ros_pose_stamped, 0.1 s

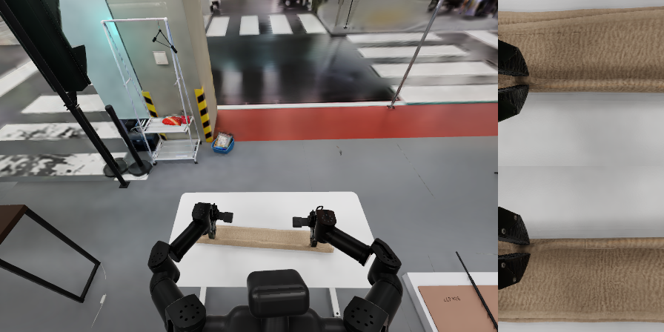R 465 -255 69, -10 0 -100, 99 -9 -10, 9. L 508 295 63, -11 0 -99, -99 7 11, 9. Camera -81 43 1281, 68 4 -73, 2 -100 -3
right_pose: {position: {x: 0.4648, y: -0.2553, z: 0.0693}, orientation: {x: -0.736, y: -0.675, z: 0.034, w: 0.034}}
right_gripper: {position: 0.0089}
left_pose: {position: {x: 0.5080, y: 0.2953, z: 0.0632}, orientation: {x: 0.680, y: -0.731, z: -0.038, w: 0.037}}
left_gripper: {position: 0.0090}

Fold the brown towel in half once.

right_pose: {position: {x: 0.4252, y: -0.2523, z: 0.0878}, orientation: {x: -0.734, y: -0.679, z: 0.018, w: 0.018}}
right_gripper: {position: 0.0000}
left_pose: {position: {x: 0.4700, y: 0.2947, z: 0.0816}, orientation: {x: 0.675, y: -0.738, z: -0.016, w: 0.020}}
left_gripper: {position: 0.0000}
